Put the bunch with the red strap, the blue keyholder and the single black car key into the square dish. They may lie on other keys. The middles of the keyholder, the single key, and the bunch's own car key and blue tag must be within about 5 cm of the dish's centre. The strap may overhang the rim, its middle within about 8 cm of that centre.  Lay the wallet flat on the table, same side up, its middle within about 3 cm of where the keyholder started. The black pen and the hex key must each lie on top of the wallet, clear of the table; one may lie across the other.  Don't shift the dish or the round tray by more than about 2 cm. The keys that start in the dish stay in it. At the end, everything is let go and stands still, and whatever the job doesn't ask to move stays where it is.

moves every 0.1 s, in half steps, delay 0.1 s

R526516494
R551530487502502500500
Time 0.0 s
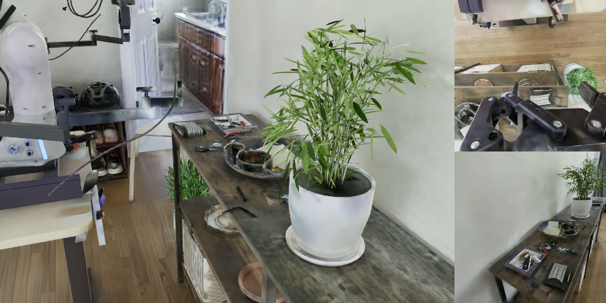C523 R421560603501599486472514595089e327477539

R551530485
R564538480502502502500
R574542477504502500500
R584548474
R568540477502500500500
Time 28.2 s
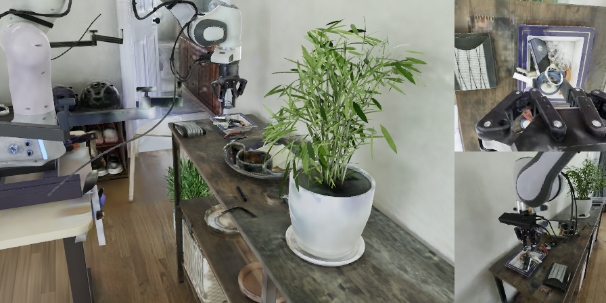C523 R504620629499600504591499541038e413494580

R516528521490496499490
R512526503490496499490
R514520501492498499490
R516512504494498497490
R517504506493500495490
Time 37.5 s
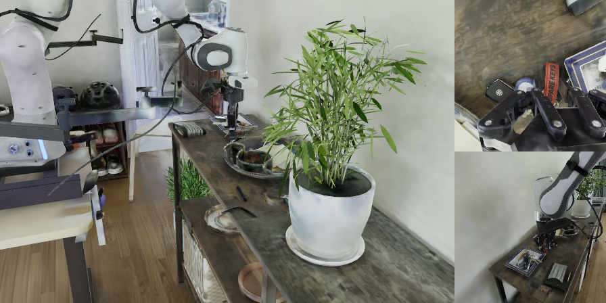C523 R509635600499600500509501600032e422496567

R498500502500502500469
R498500500500500500479
R498500500500500500480
R498500500500500500480
R498500500500500500480
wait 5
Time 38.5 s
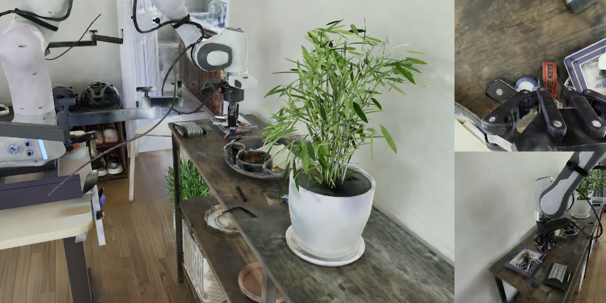C523 R509635600500600499509501600021e421496567

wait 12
R496474500
R496448500
R496408500500494500490
R496374500500492502490
R492352499500488502490
R488344499500484502490
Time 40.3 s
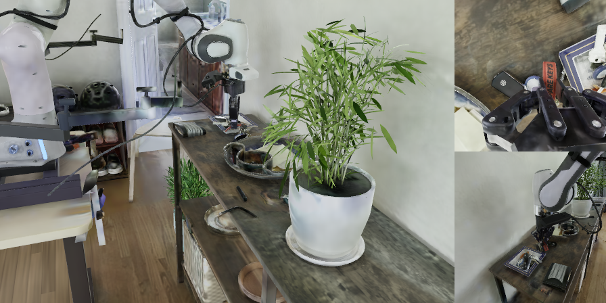C523 R510623600501600499508501600021e417491566

R477350514500482504490
R468360527500482504490
R458392548500482504490
R452418565500482504490
R455446558500486504490
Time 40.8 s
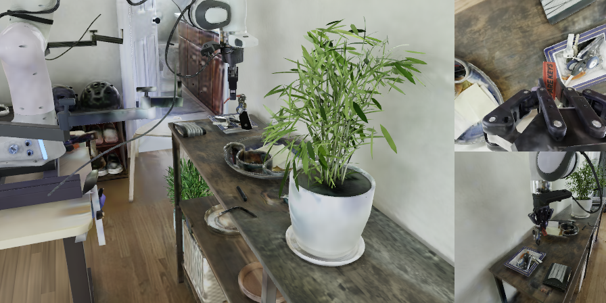C523 R507601606501600499499501600020e407483565

R457464554500488504490
R462470548500492504490
R466472543500494504490
R470470539
R476472524498496502490
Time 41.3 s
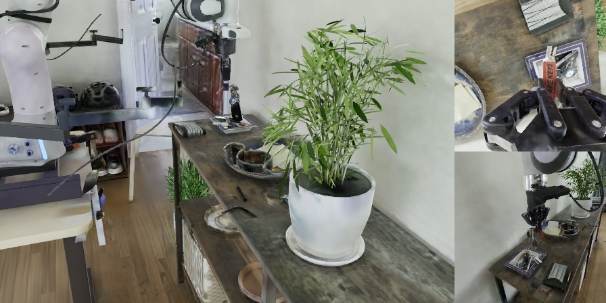C523 R501598617501600500493500600020e404481567

R480472520
R481472516
R483474514
R483474512498498502490
R485474511
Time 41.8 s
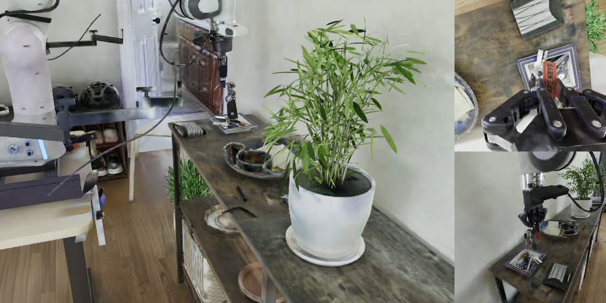C523 R499597622501600500491500600020e403481568

R485474511
R485472511
R487474507
R490474503
R492476499
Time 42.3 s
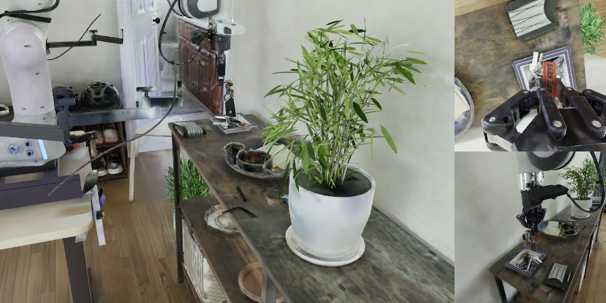C523 R497597624500600500490500600020e402481568

R494476497
R494478497
R494478497
R496478496
R500484498
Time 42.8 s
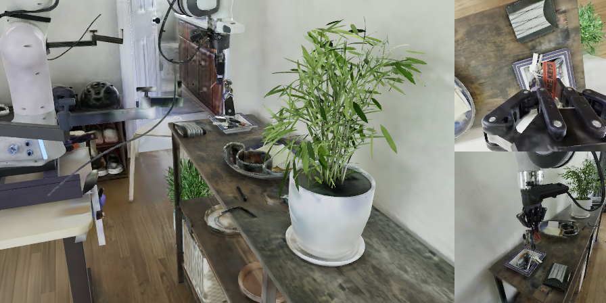C523 R496595624500600500491500600020e402480568

R504492498
R506500497
R506504497
R506504499
R504504500
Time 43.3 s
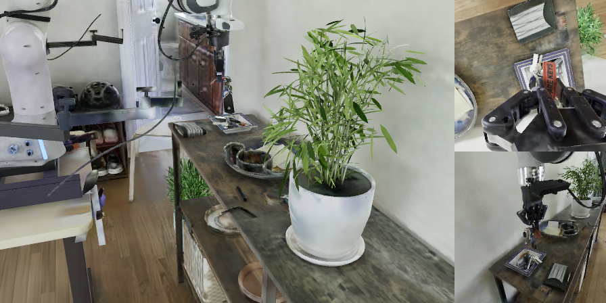C523 R496593623500600500491500600020e401480567

R504504502
R504504502
R504504502
R504504502
R504504502
R504502502
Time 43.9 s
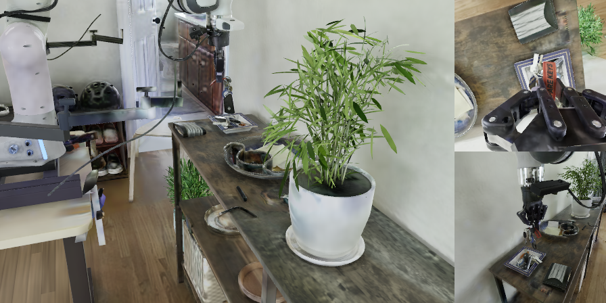C523 R496594623500600499491501600020e401480567

hold
hold
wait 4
R508520501
R518538502
R524556502
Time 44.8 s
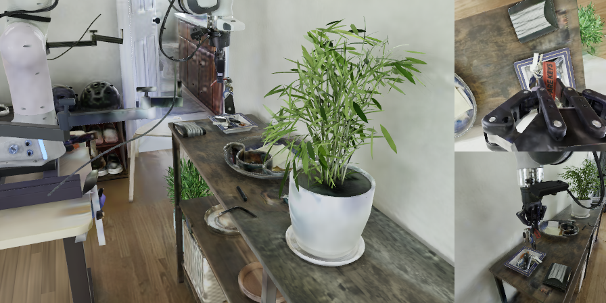C523 R496595623499600499491501600020e403481568

R528566503
R525570510
R520570516
R517562529
R514556541
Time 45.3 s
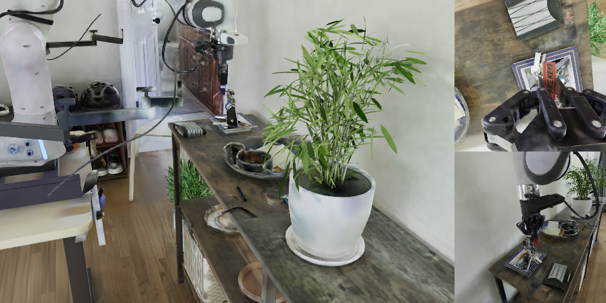C523 R499607624498600499491501600020e409486570

R513552551
R511550557
R511552557
R511552555
R512540539
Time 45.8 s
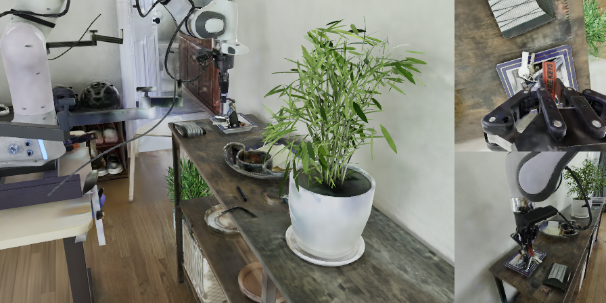C523 R500616633498600499491501600020e414491574

R512538537
R513534533
R511532533
R509526527
R508524525
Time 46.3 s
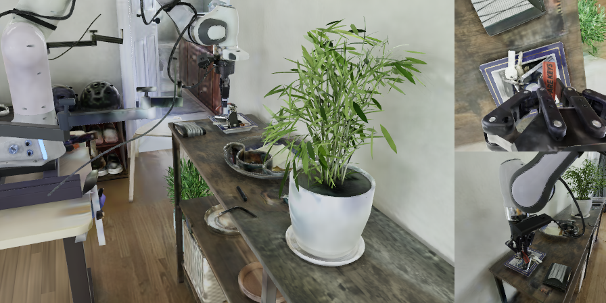C523 R500621638498600499491501600020e417496578

R508522521
R508520521
R506522522
R506522522
R506522522
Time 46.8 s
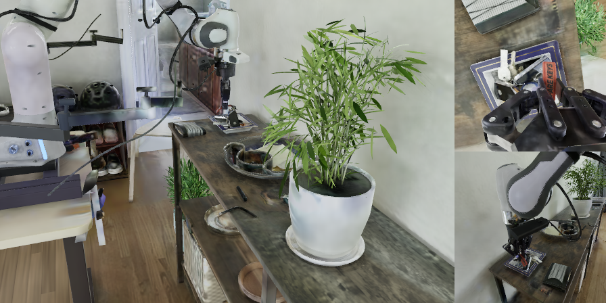C523 R501624641498600499491501600020e419498579

R506518518
R505514514
R503510510
R503508508
R502506504500498496514
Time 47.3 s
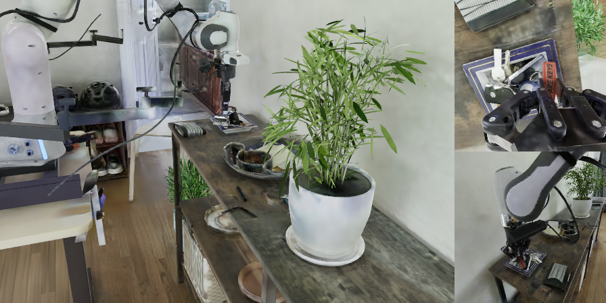C523 R501626643499600499491501600020e419500581

R502504502500498498513
R500502500500500498513
R500500498500500500506
R500500496
R500500496
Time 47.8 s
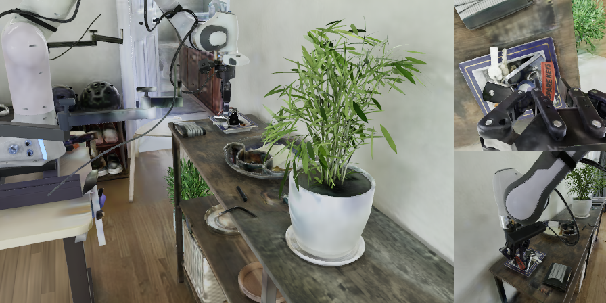C523 R502626643500600499490501600033e419500581

hold
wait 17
R496474500500506500500
R496448500500512500500
R484430498500528500500
R471418495502542500500
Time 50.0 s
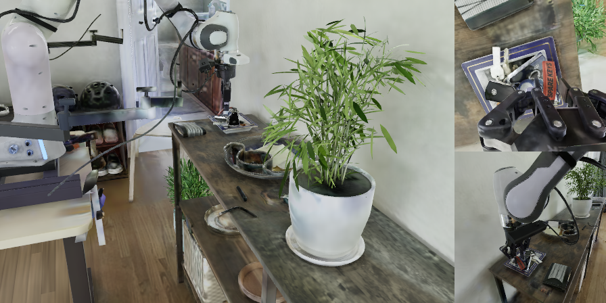C523 R502623643500600499494501600033e418498581

R447428489500550500500
R422446483500554500500
R401466477498554500500
R393478472498554498500
R419484476500542496500
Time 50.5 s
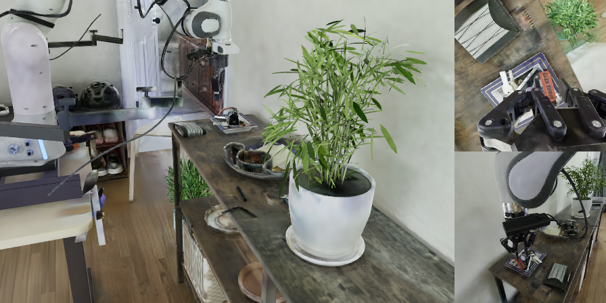C523 R491615641497600499524502597033e410490578

R421486475502542496500
R419486474502546496500
R436488478501538494500
R428486479501540494504
R420486480503544494500
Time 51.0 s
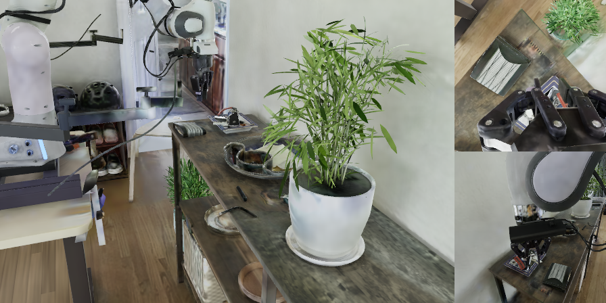C523 R477615637497600498546503589034e402483576

R434486484503536494500
R434492484503540494500
R434500484504546496500
R438518486504552496500
R445532487504556496500
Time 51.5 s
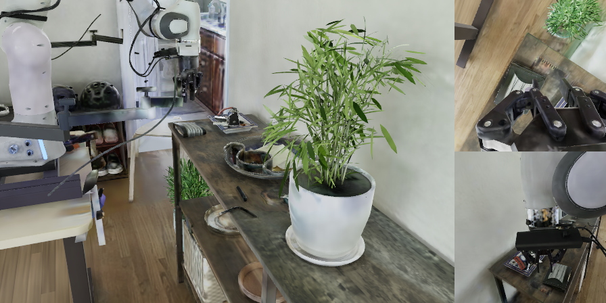C523 R464617634497600498566503575037e396480575

R463544491503552494500
R478548496503546494500
R492546501502538496500
R501542506502530496500
R505536510502524496500
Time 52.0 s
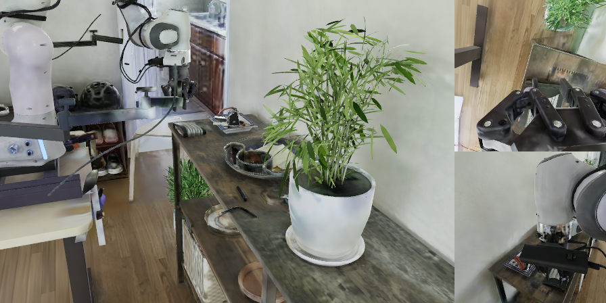C523 R458625632498600499583503556037e396480576

R507530511504522496500
R507526511504518496500
R509522511504516496500
R509522511504516496500
R507522511502516496500
